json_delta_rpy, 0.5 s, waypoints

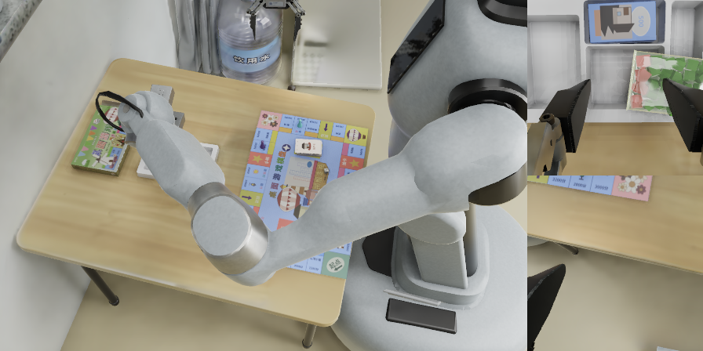R 382 -323 144, -8 49 -87, 99 17 0, 98. L 546 16 49, 1 -30 -95, -100 -4 1, 56. Camera 198 638 1101, 11 -50 -86, -98 -21 -1

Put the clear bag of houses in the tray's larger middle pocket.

{"right": {"position": {"x": 0.1, "y": 0.2, "z": 0.1}, "rotation": {"roll": -0.1, "pitch": 0.0, "yaw": 0.0}}, "left": {"position": {"x": -0.5, "y": -2.2, "z": 0.5}, "rotation": {"roll": -0.1, "pitch": 0.0, "yaw": 0.0}, "grip": 0.56}}
